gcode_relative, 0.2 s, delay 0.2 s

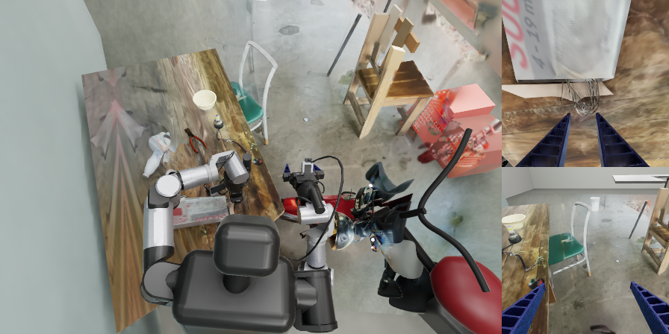R 534 -221 191, 96 14 -25, 15 -99 0, 103. L 422 51 33, -3 6 -100, 96 27 -1, 33. Camera -119 -34 1185, 53 2 -85, 6 -100 2

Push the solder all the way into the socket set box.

T2 G91 G1 X0.4 Y7.3 Z-3.8 A3.8 B1.1 C0.1 S0.0
